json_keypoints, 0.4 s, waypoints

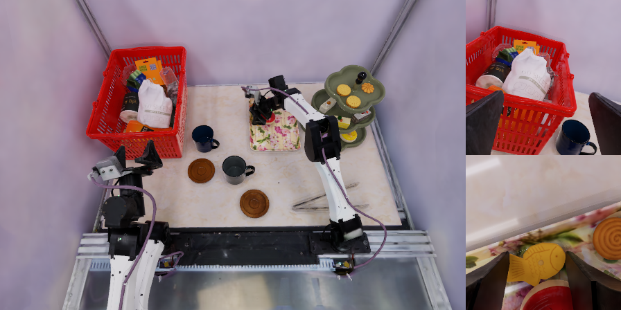R 548 -42 22, 23 70 -68, 95 -32 -1, 57. L 206 323 345, 94 15 31, 7 -97 25, 86. Camera -170 27 954, 49 3 -87, 0 -100 -4
{"right": {"points": [520.4, -125.8, 103.4, 511.5, -29.4, 22.8, 584.0, -54.0, 21.7]}, "left": {"points": [93.5, 305.1, 307.8, 210.0, 272.0, 358.4, 202.1, 374.6, 332.2]}}

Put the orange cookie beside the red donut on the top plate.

{"right": {"points": [517.8, -125.0, 132.0, 514.3, -26.4, 56.1, 576.7, -47.5, 54.5]}, "left": {"points": [93.5, 305.2, 307.9, 209.9, 272.2, 358.6, 202.0, 374.8, 332.4]}}
